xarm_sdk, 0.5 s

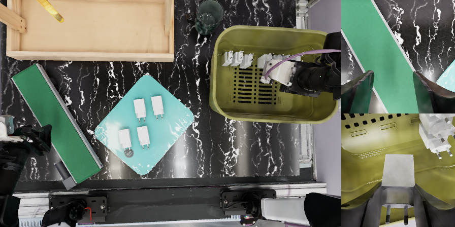R 412 -424 157, 19 -13 -97, 96 -17 21, 36. L 291 354 169, 81 0 -59, 0 -100 0, 51. Camera 313 0 741, 1 -4 -100, -2 -100 4
right.set_servo_cartesian([411.8, -424.5, 157.0, 168.0, 5.3, 78.6])
right.set_gripper_position(352)
left.set_servo_cartesian([290.5, 354.4, 168.9, -179.9, -53.9, 0.0])
left.set_gripper_position(496)

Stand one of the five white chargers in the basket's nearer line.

right.set_servo_cartesian([425.9, -469.6, 101.7, 177.3, 5.5, 85.6])
right.set_gripper_position(241)
left.set_servo_cartesian([290.8, 354.5, 169.1, -179.9, -53.9, 0.0])
left.set_gripper_position(497)
